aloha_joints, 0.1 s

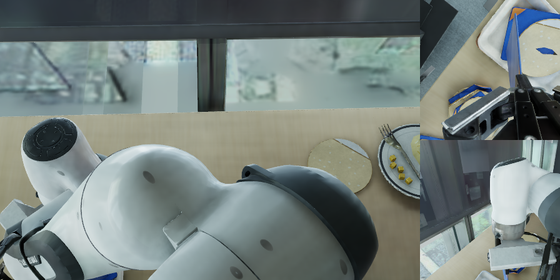R joints 48 30 -7 -120 2 150 87, 447 381 167, 3 0 -100, 73 68 2, 2. Camera -10 190 1211, 53 0 -85, -1 -100 0
[0.831, 0.520, -0.121, -2.089, 0.040, 2.627, 1.510, 0.02]

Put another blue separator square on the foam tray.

[0.803, 0.684, -0.095, -1.887, 0.070, 2.565, 1.497, 0.00]
